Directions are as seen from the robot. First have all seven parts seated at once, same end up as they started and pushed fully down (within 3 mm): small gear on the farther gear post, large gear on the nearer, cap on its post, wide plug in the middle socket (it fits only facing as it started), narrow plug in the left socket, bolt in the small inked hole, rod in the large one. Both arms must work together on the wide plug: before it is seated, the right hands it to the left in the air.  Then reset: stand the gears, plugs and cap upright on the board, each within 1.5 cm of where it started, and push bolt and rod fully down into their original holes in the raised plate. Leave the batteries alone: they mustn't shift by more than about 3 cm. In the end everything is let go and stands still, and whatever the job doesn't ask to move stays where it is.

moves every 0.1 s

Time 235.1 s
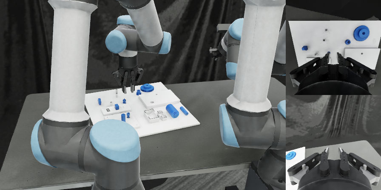C528 R585617556501564577600500499034 L485649536500600499594500535026

L461503430
L475504454
L488503479
L496501495
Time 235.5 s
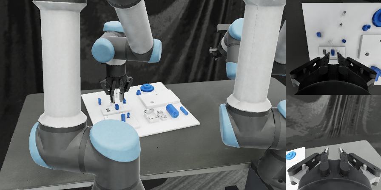C528 R585617556501564577600500499034 L477650520500600500594500535026

hold
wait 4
L499505500
L499510500
L499513500
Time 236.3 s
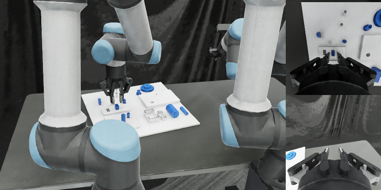C528 R585617556501564577600500499034 L477652520500600500594500535026

L499513499
L500509499
L500507499
L500506500
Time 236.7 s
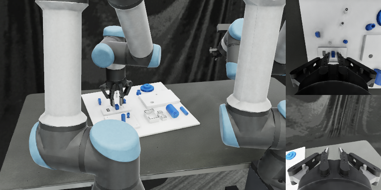C528 R585617556501564577600500499034 L477655520500600500594500535026

L500507499
L500508499
L500505499500500500492
L500503500500500500492
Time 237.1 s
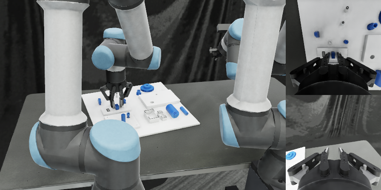C528 R585617556501564577600500499034 L477656520500600500594500535026

L500501499500500500492
hold
hold
hold
L500501500500500500482
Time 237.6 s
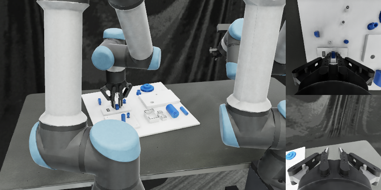C528 R585617556501564577600500499034 L477656520500600500594500535018

L500500500500500500482
L500500500500500500483
L500500500500500500489
L500500500500500500489
L500500500500500500489
L500498500
L500496501
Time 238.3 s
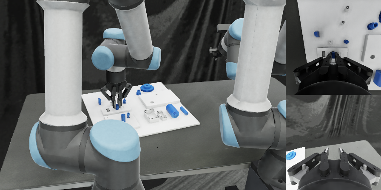C528 R585617556501564577600500499034 L477656520500600500594500535011

L500494501
L500493501
L500492501
L500491501
